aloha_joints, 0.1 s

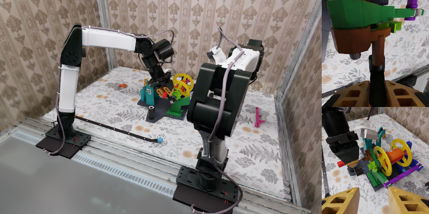R joints -10 65 62 -54 -59 -55, 267 -206 272, 42 79 -45, 89 -46 1, 32. L joints -49 109 96 -54 18 -53, 264 -61 164, 2 -48 -88, 3 -88 48, 16. Camera -405 -304 598, 76 31 -58, 38 -92 0
[-0.852, 1.899, 1.678, -0.950, 0.315, -0.926, 0.17, -0.177, 1.140, 1.083, -0.948, -1.031, -0.952, 0.34]

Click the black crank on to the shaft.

[-0.839, 1.916, 1.705, -0.967, 0.331, -0.913, 0.00, -0.177, 1.140, 1.083, -0.948, -1.031, -0.952, 0.34]
